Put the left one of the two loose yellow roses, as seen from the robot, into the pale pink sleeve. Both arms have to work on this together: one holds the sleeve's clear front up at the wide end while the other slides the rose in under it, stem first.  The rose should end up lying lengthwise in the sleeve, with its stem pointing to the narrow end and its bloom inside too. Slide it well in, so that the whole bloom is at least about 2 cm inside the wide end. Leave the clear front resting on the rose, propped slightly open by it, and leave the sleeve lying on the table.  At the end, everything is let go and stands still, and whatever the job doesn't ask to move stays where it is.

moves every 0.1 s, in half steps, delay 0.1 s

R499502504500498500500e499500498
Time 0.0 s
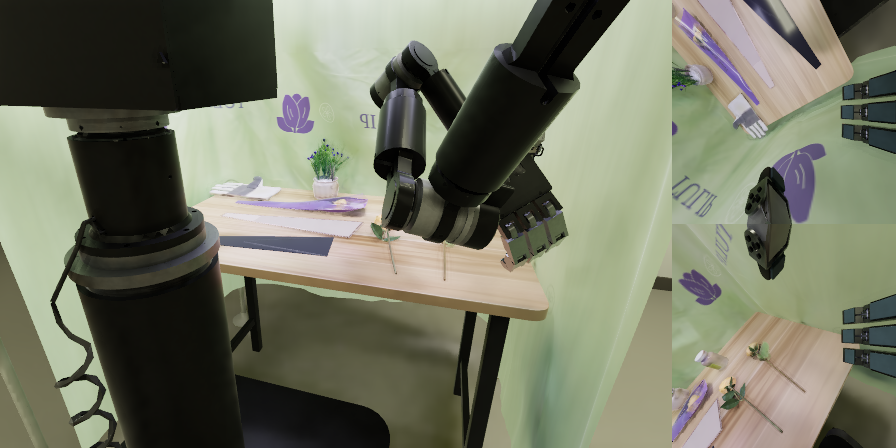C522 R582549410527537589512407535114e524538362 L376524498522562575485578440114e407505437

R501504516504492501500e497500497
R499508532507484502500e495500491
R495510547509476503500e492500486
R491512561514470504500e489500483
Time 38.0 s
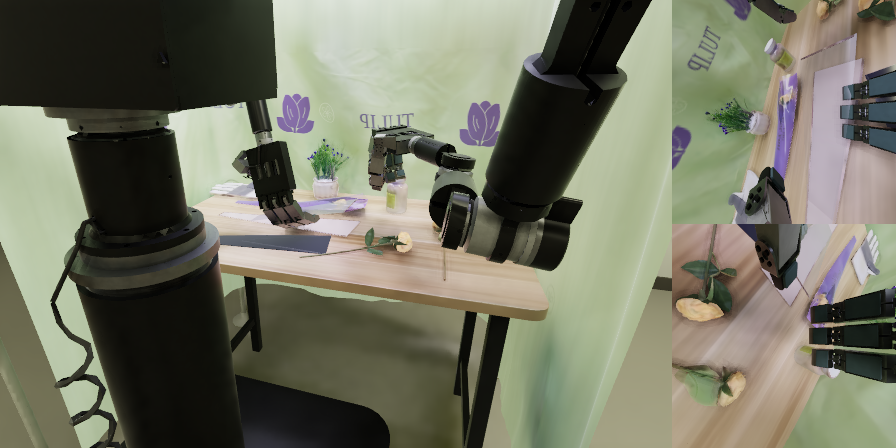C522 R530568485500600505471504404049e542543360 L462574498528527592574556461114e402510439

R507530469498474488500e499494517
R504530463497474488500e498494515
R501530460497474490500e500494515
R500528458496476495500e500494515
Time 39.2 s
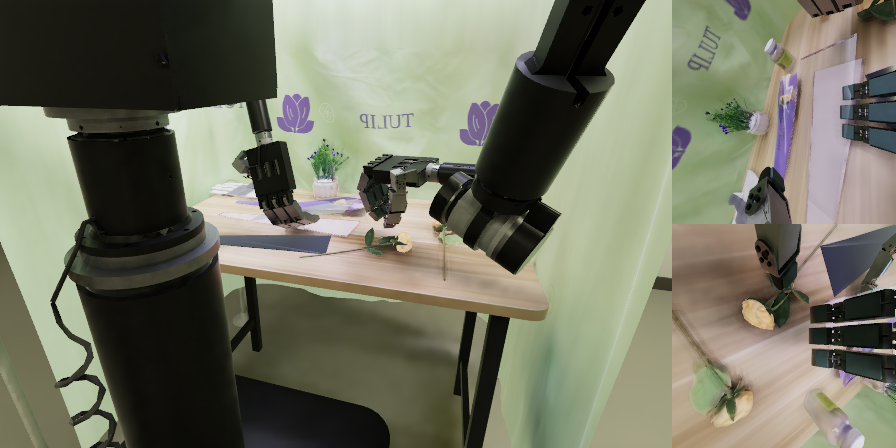C522 R529582459508600502521500402049e543540368 L462574498528527592574556461114e402510439

R495502483501494502500e499498502
R497502490500496500500e501498502
Re503500503
hold
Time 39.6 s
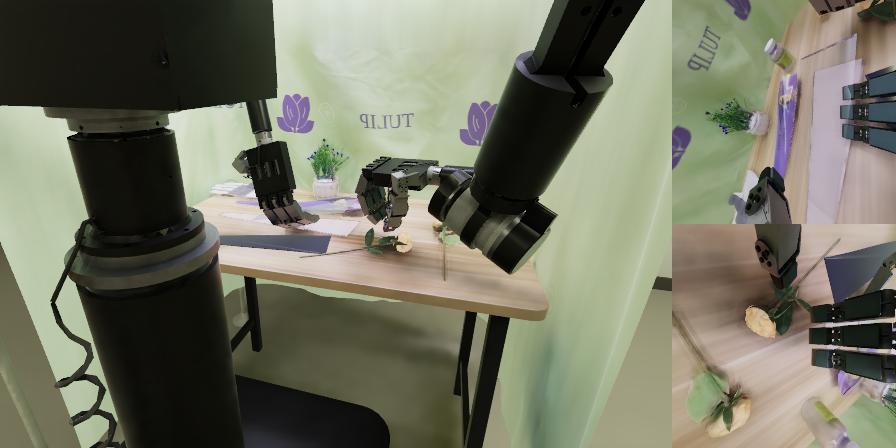C522 R528583457507600502524500403049e543540368 L462574498528527592574556461114e402510439

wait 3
R499508502 L500502500
R499518502
R500522500 L500502500
R500520500
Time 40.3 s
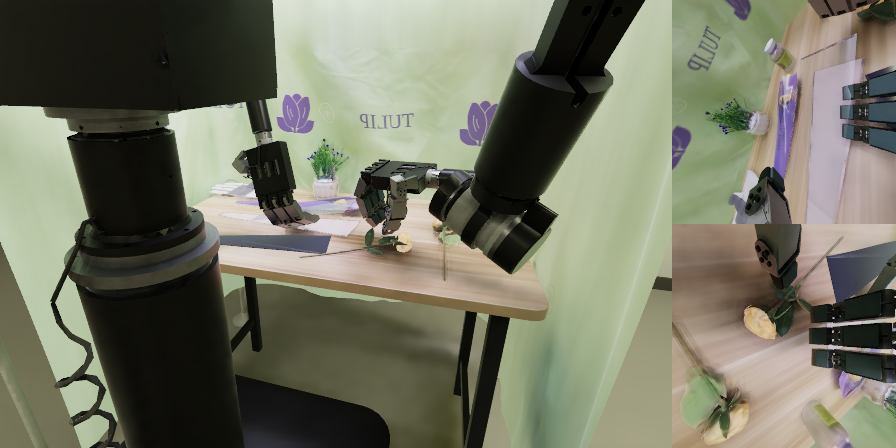C522 R528586457507600503524501403049e543540368 L462574498528527592574556461114e402510439

R500516500 L500502500
R501514502
R499514502 L500502500
R500510500
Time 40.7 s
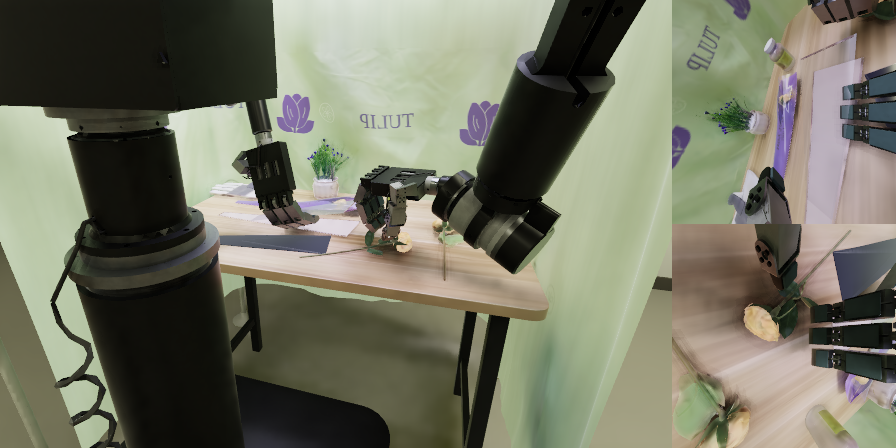C522 R528589457507600502524501403049e544540368 L462574498528527592574556461114e402510439

R500508500
R500510500
R500510500
R500508500
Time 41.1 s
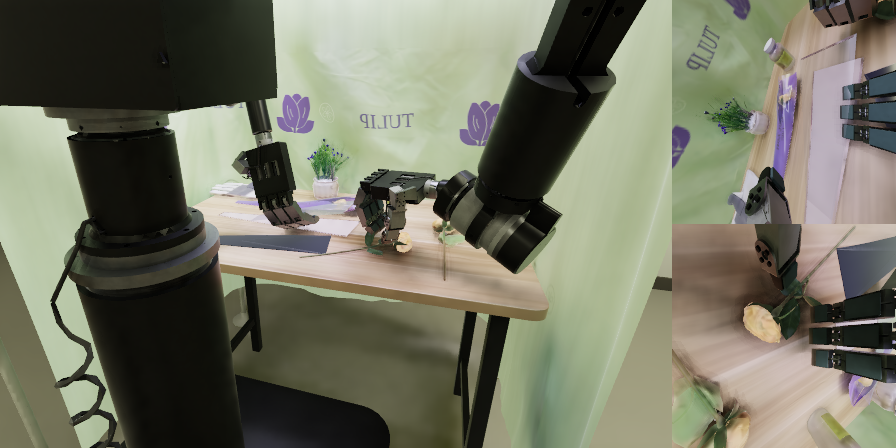C522 R528591457507600502524501403049e544540368 L462575498528527592574556461114e402510439

R500508500
R500508500
R502506499
R502504499
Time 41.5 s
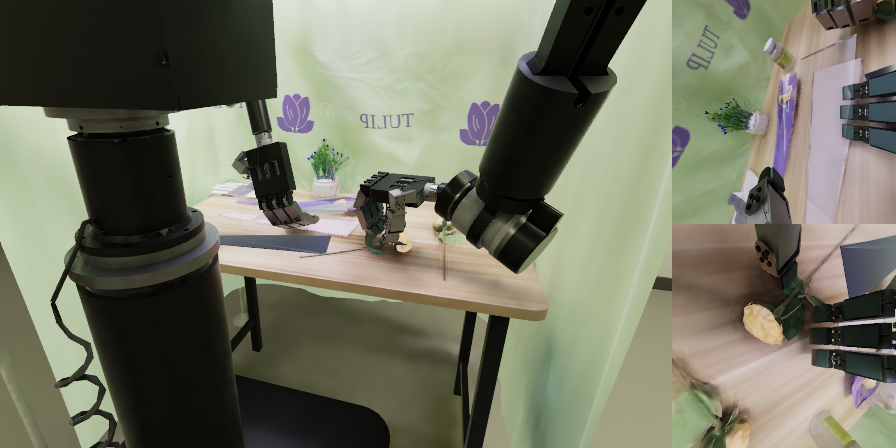C522 R528593457507600502524500403049e545540369 L462575498528527592574556461114e402510439

R501506502
R501506502
R500504500
hold
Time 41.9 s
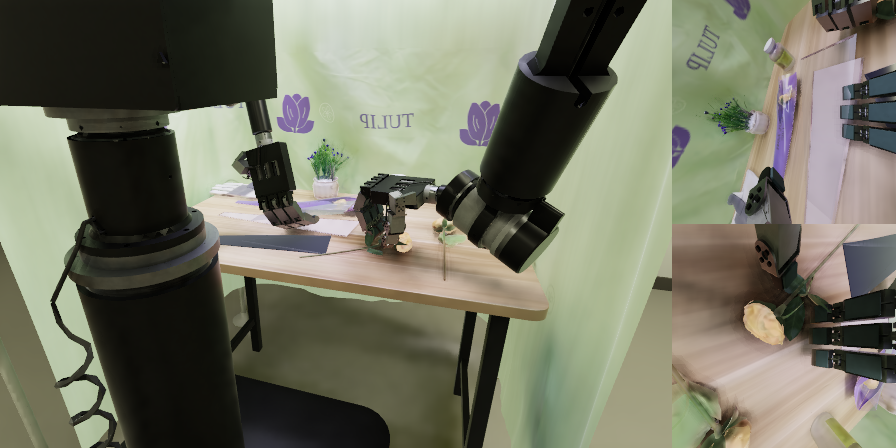C522 R528594457507600502524501403049e546540369 L462575498528527592574556461114e402510439

R502504499
R502504499
R500504500
R500506500
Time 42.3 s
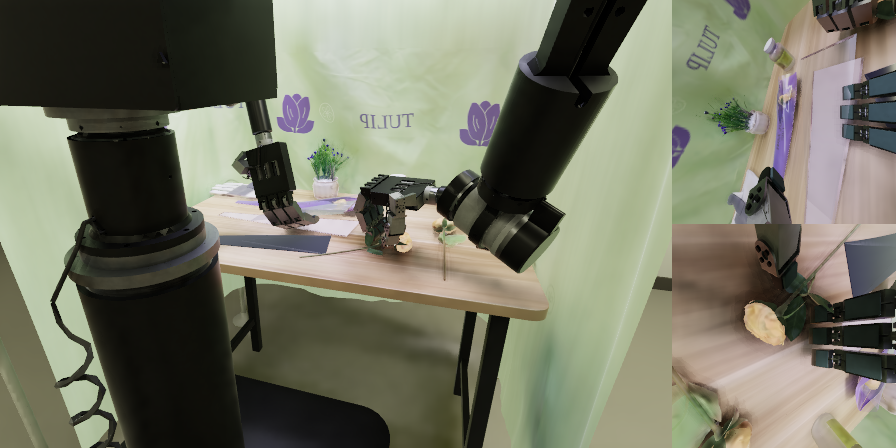C522 R528595457507600502524501403049e546540369 L462575498528527592574556461114e402510439

R500506500
R500504500
R500504500
hold
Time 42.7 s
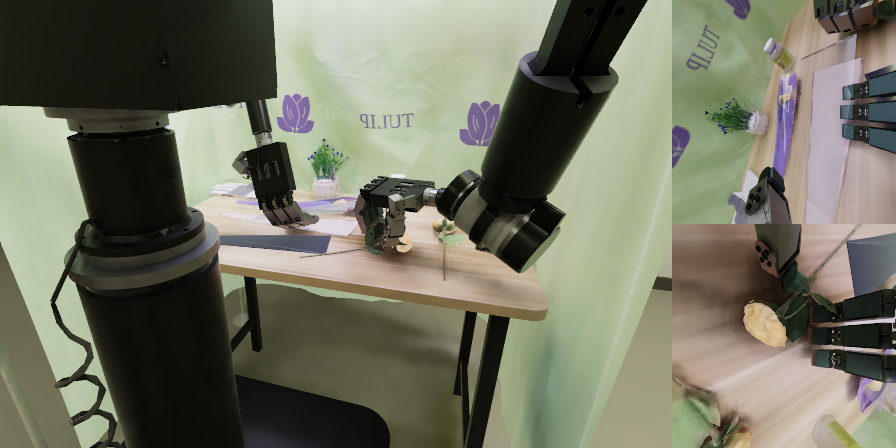C522 R528596457507600502524500403049e546540369 L462575498528527592574556461114e402510439

hold
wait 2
R502502501500500500481
R500504500500500500481
R500504500500500500489
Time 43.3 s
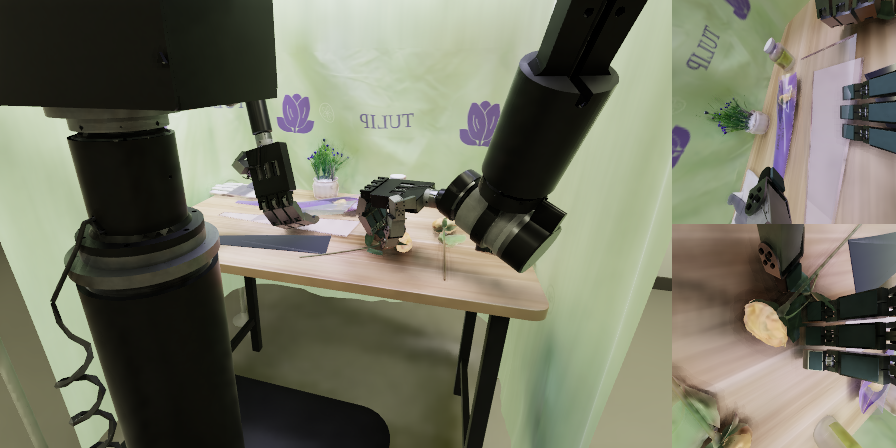C522 R528596458507600502524501403030e546540369 L462575498528527592574556461114e402510439

R500506500500500500486
R500506500
R500504500
R500504500
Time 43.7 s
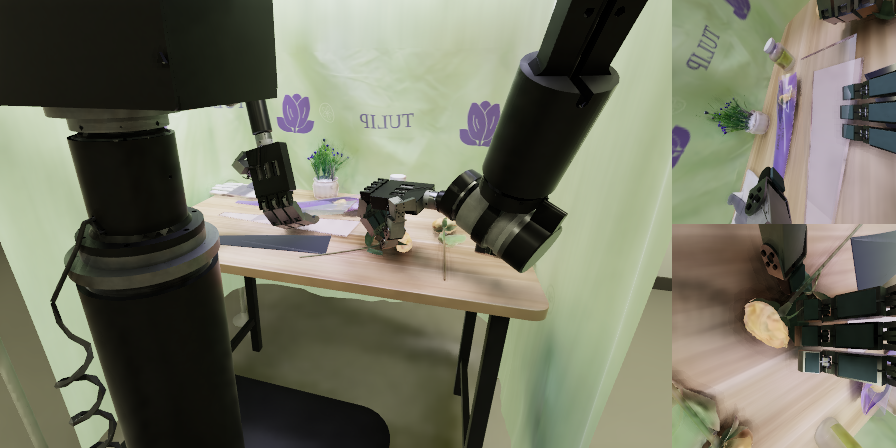C522 R528597457507600502524500403015e547540369 L462575498528527592574556461114e402510439

R500504500
R500504500500500500495
R500506500498500501495
R500506500
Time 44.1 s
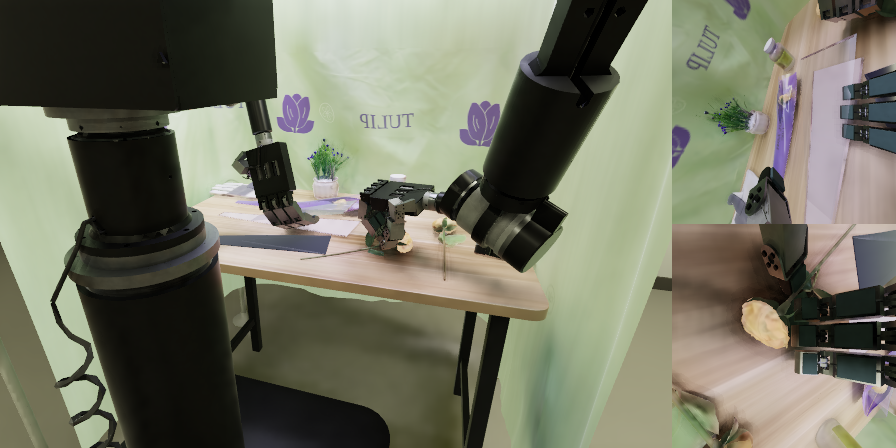C522 R528598457507600502524500403008e547540369 L462575498528527592574556461114e402510439

R502504499
hold
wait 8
R500488500
R498476501
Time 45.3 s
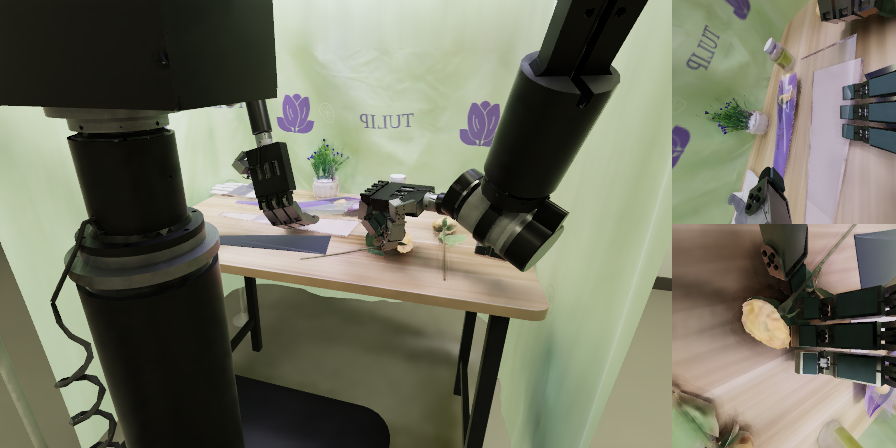C522 R528598457507600501524499403008e547540370 L462575498528527592574556461114e402510439

R502472501
R502474501
R502474501
R502476501
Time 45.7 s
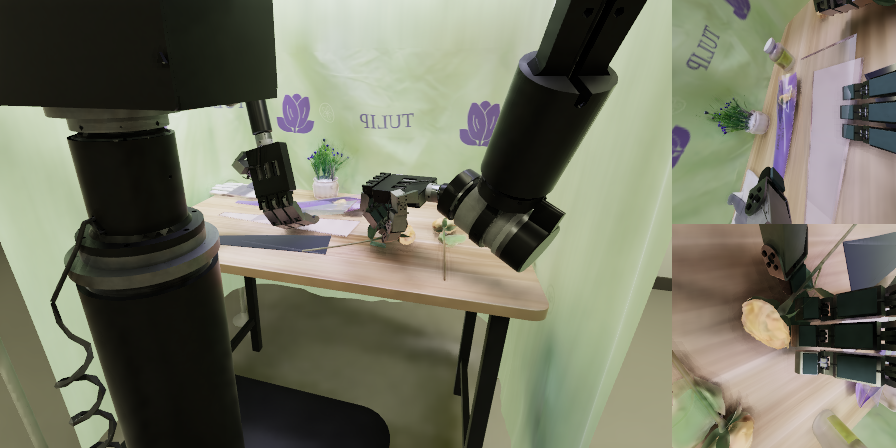C522 R529592458507600501524500403008e546540369 L462575498528527592574556461114e402510439

R507476502
R507474502
R509474502
R506480500
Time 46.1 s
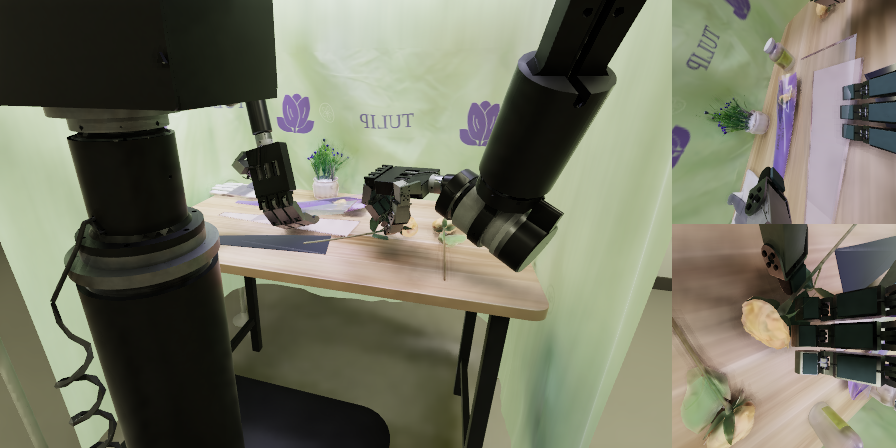C522 R531587458507600501524499403008e545540369 L462575498528527592574556461114e402510439

R502490499
hold
hold
hold
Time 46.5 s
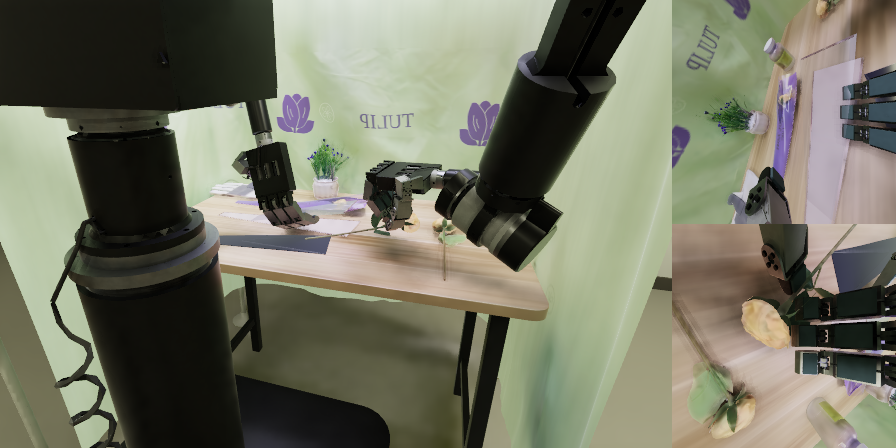C522 R531585458507600501524500403008e545540368 L462575498528527592574556461114e402510439

R512500497502506499500
R523498493501514498500
R525498493499518498500
R524498491499518498500
R517500493499512498500
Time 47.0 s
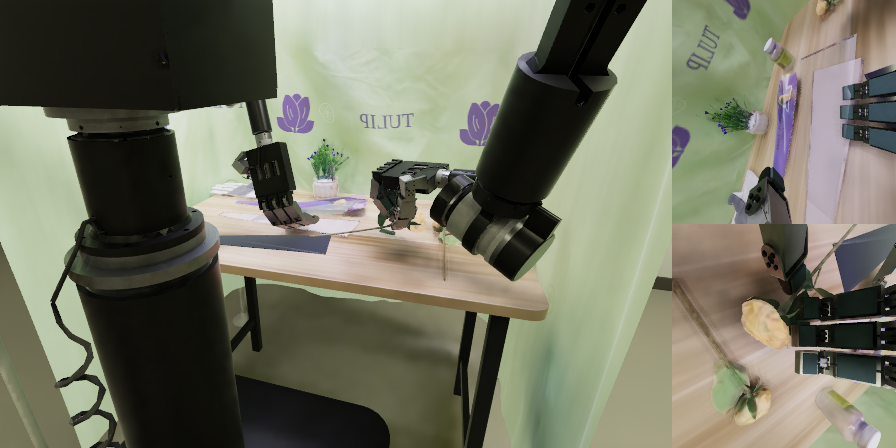C522 R536584456509600501512500401008e542541364 L462575498528527592574556461114e402510439

R517500495499512498500
R523498493501516498500
R524498491501516498500
R524498491499516498500
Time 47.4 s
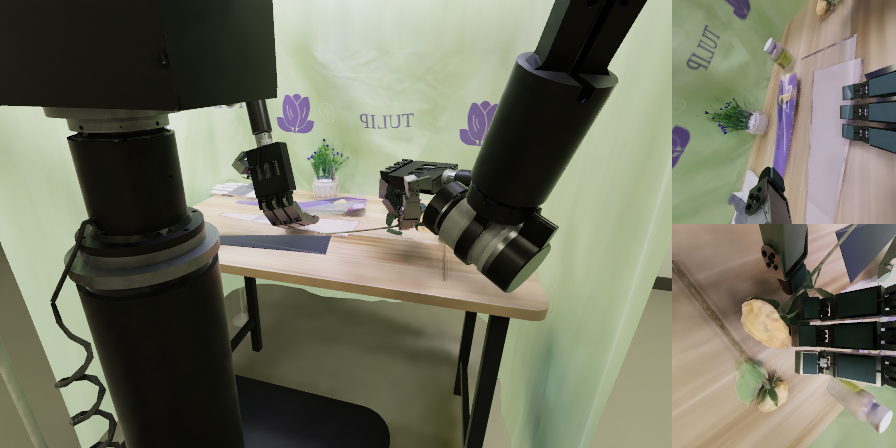C522 R541584455511599501502500400008e538542360 L462575498528527592574556461114e402510439

R517498493500512500500
R517498495499512498500
R524498497499514496500
R526500496499516498500
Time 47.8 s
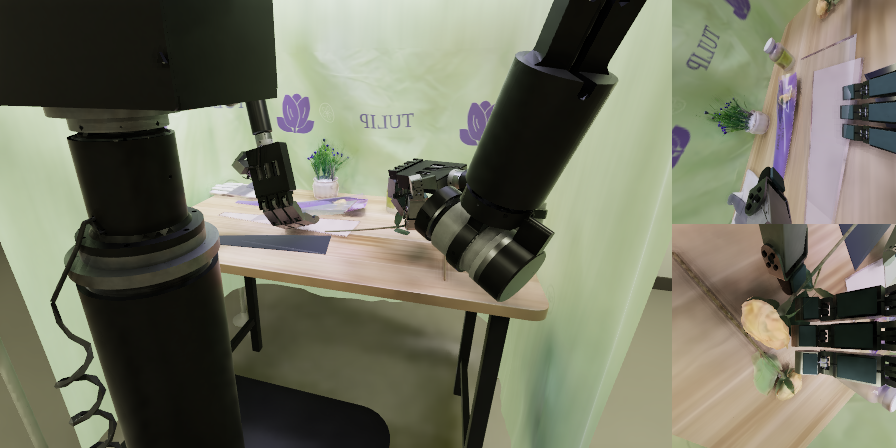C522 R545583454513599499491500400008e535542356 L462575498528527592574556461114e402510439

R526500496499516498500
R520498498499512498500
R521498500499512496500
R526500503501514496500
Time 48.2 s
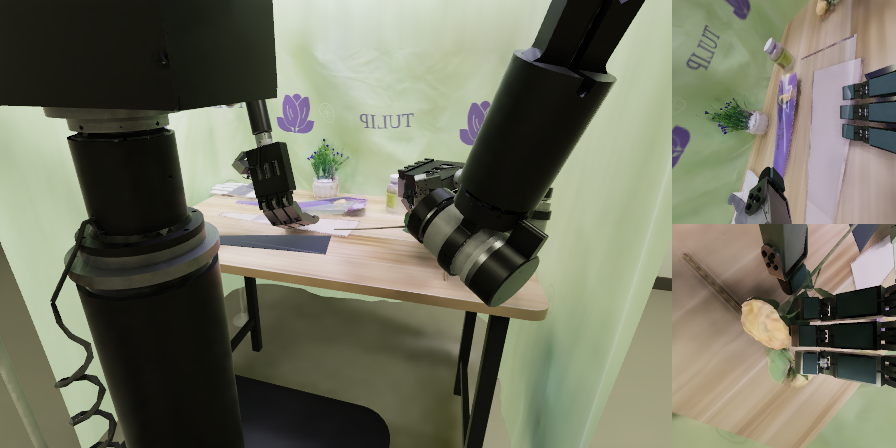C522 R551583454514599497481500402008e533542354 L462575498528527592574556461114e402510439

R526502505499514496500
R525500505499514496500
R527500507498512494500
R516500504499508496500
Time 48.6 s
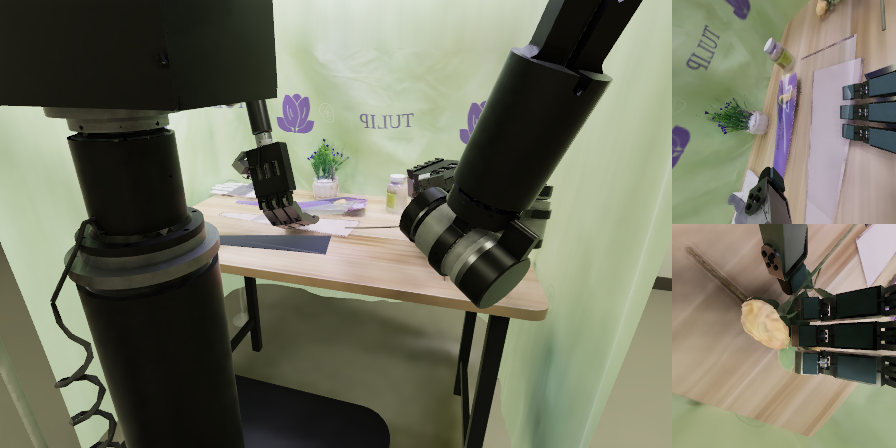C522 R556583455517598495471500404008e531541354 L462575498528527592574556461114e402510439

R512500511
R514500519
R517500522499502498500
R518500524
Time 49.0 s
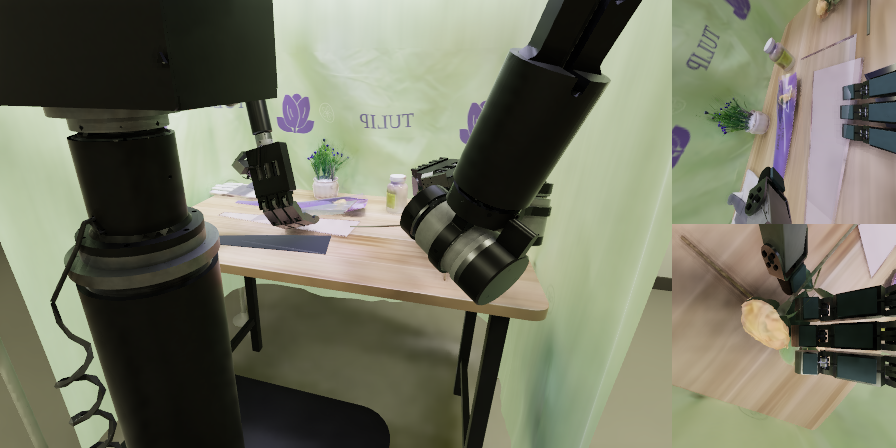C522 R559583458518598494469500405008e532541356 L462575498528527592574556461114e402510439

R518500524499502496500
R513500517
R510500518
R509500524499498498500
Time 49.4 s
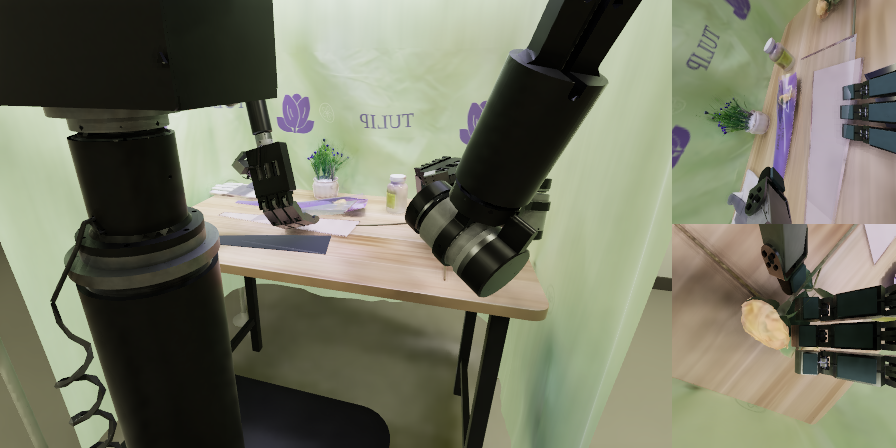C522 R562584462519598493468500405008e534541360 L462575498528527592574556461114e402510439

R510500528
R510500528499498498500
R510500526
R510502526500498500500
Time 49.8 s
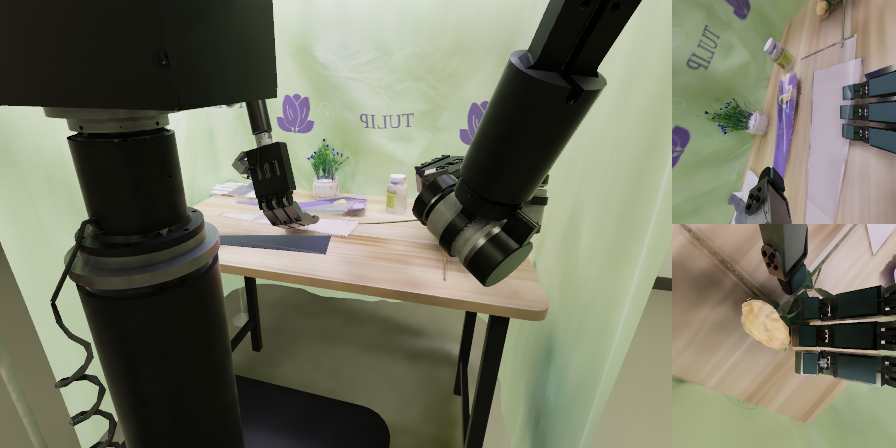C522 R564584468521598493470500405008e537540365 L462575498528527592574556461114e402510439

R508500519
R497500518499498498500
R485502519
R481502520
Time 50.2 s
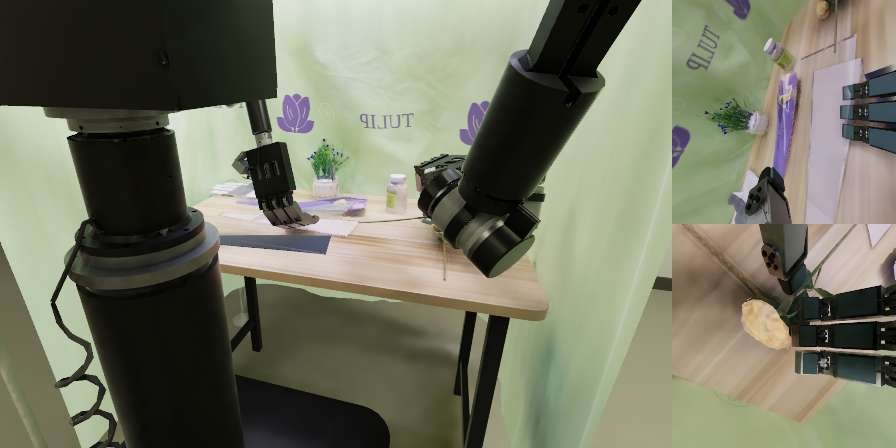C522 R564584472522597493471500404008e539539368 L462575498528527592574556461114e402510439

R481502520
R481502520
R479502515
R476502509
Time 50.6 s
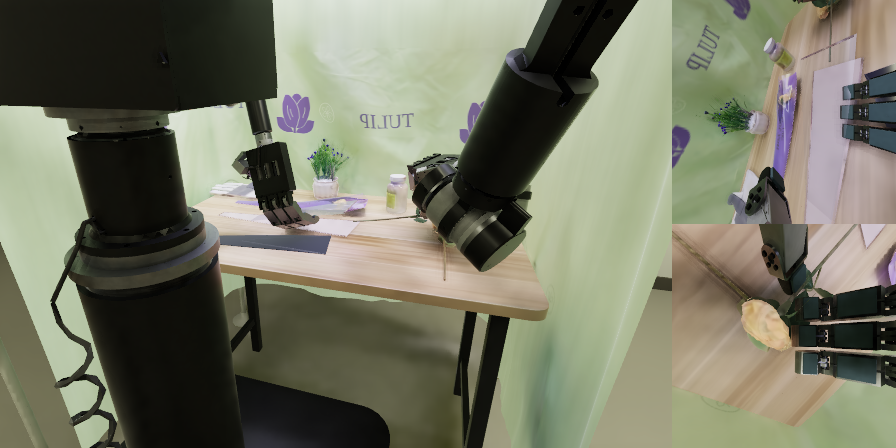C522 R560585476522597493471500404008e537538370 L462575498528527592574556461114e402510439

R473504508
R473504508
R471502509
R471502509
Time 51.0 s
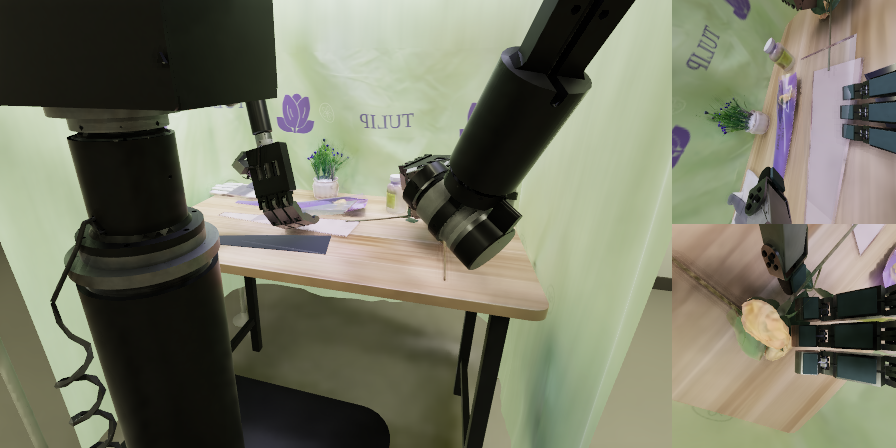C522 R554585478522597493471500404008e533537370 L462575498528527592574556461114e402510439

R475502507
R475504507
R476504509500498500500
R473504508
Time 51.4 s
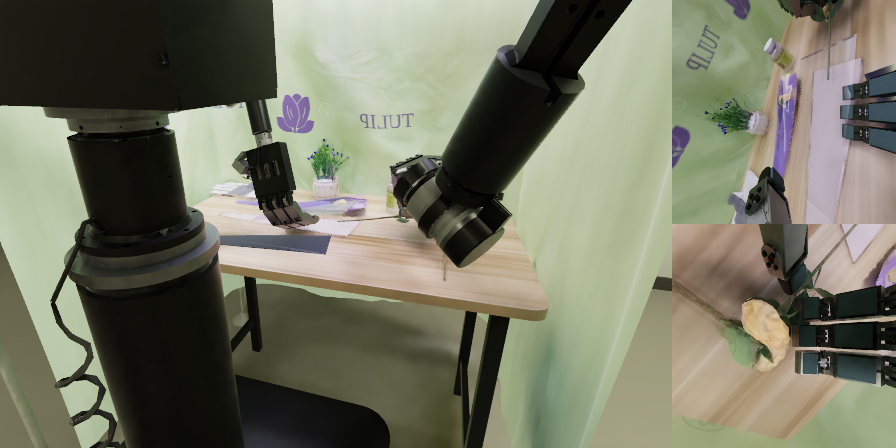C522 R548586480522597493471500404008e530536370 L462575498528527592574556461114e402510439

R473506508501500502500
R473506508
R473504508
R485502505
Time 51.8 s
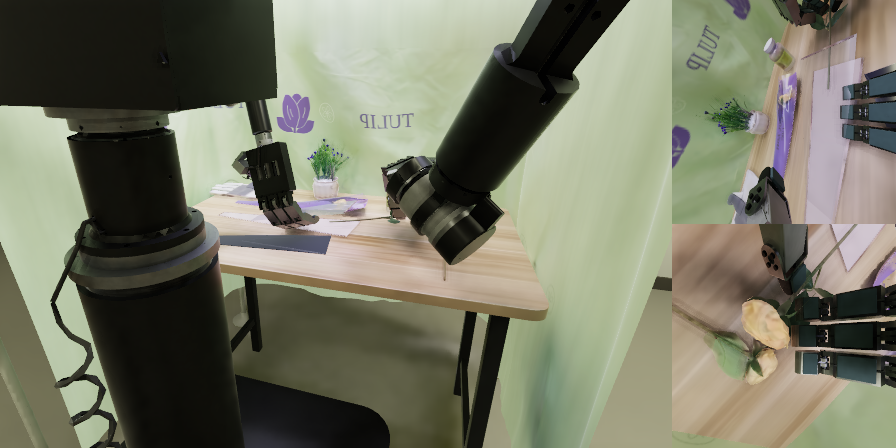C522 R543588481521597493471500404008e528535371 L462575498528527592574556461114e402510439

R485504506501500504500e505504494
R479508508e503504495
R477510507502500501500
R477510507501500504500
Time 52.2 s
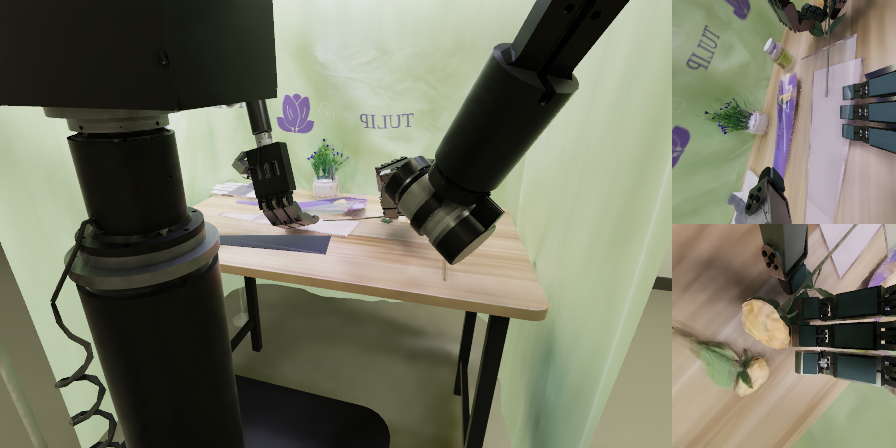C522 R539589483520598495471501404009e527535370 L462575498528527592574556461114e402510439

R477508507
R483506505
R487506504501500504500
R487510504502500506500
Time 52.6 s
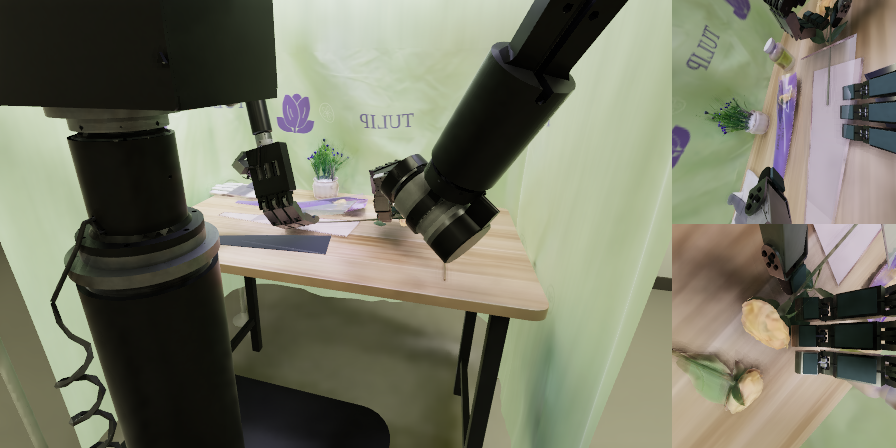C522 R535591484517598495472500404009e526535371 L462575498528527592574556461114e402510439

R488510503
R488508503501500504500
R490508503e510506497
R492506502501500504500e509506495
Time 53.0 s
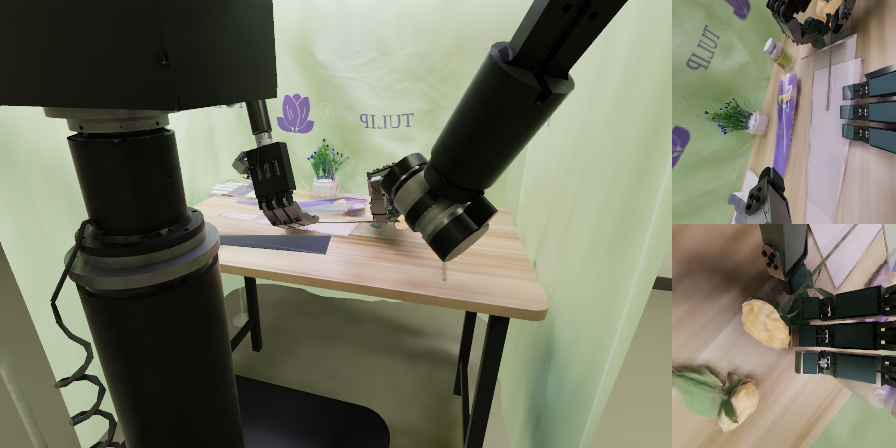C522 R531592485514599496472500404009e527535371 L462575498528527592574556461114e402510439

R495506504
R494506502501500504500
R494506502
R494506502
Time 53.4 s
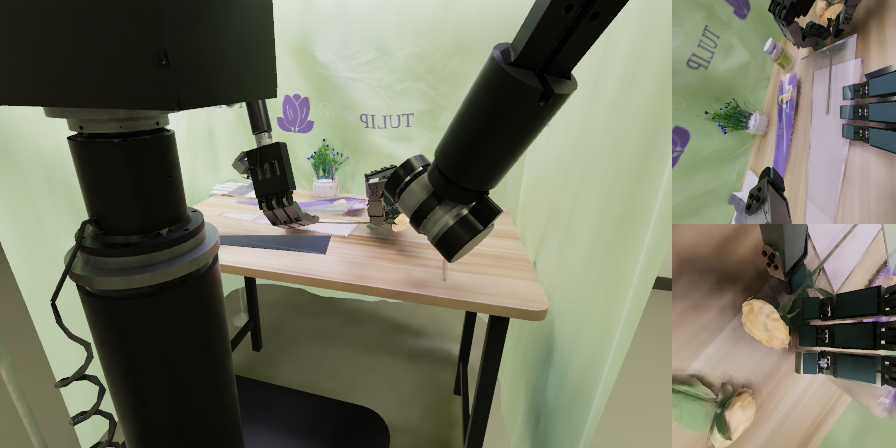C522 R530594485512599496472500404009e528535371 L462575498528527592574556461114e402510439

R496504501501500502500
R496504501
R497504503501502502500
R497504503
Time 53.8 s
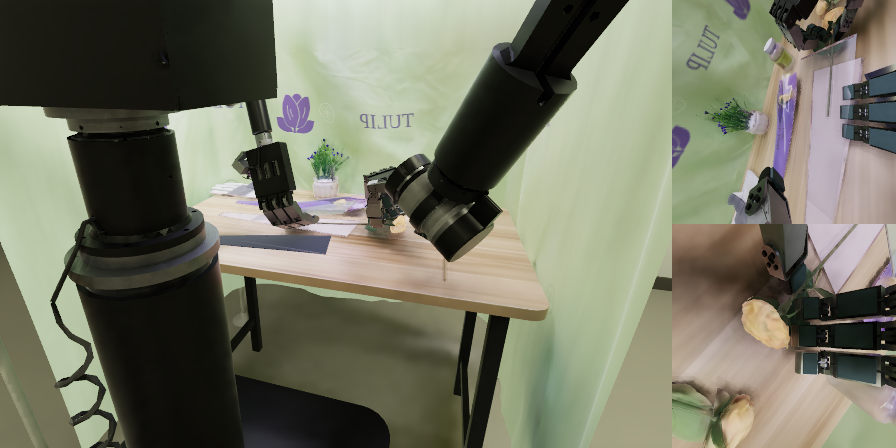C522 R530595485511599497472500404009e528535372 L462575498528527592574556461114e402510439

R496504501501500502500
hold
R498502501
R496502501501500502500
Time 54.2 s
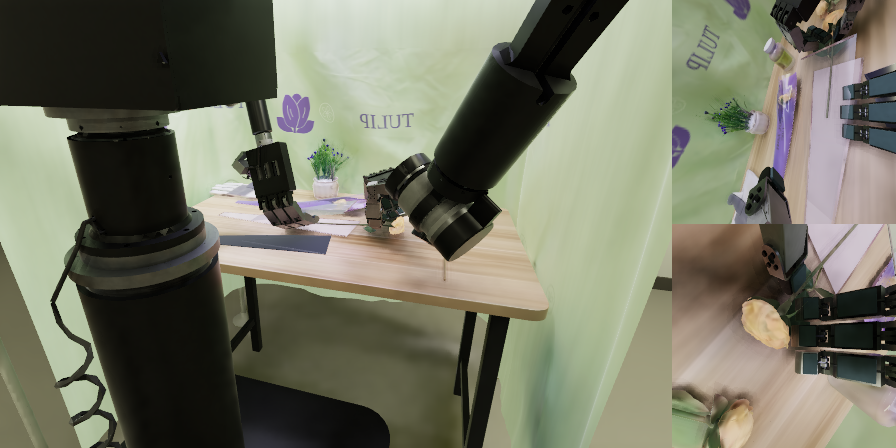C522 R529596486510599497472500404009e528535372 L462575498528527592574556461114e402510439

R496504501e510506497
R498504501e510506497
R500504500501500502500
R496504501
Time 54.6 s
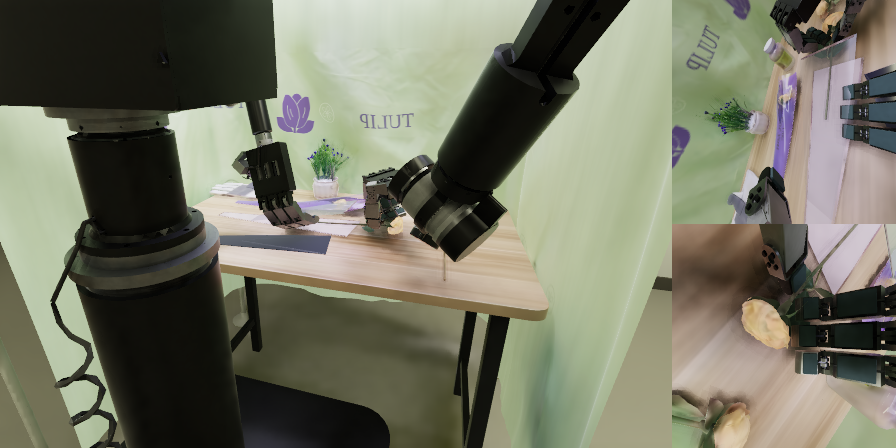C522 R528597486509600497472500404009e529535372 L462575498528527592574556461114e402510439

hold
R499502502
hold
hold
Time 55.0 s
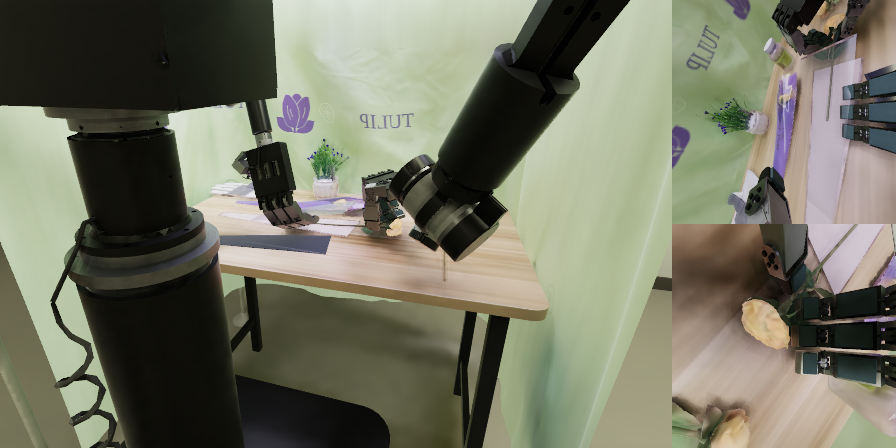C522 R527597486508600497472500404009e530535372 L462575498528527592574556461114e402510439

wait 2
R500504500501500502500
R500508500
R501504498501500502506
R499500496501500502506
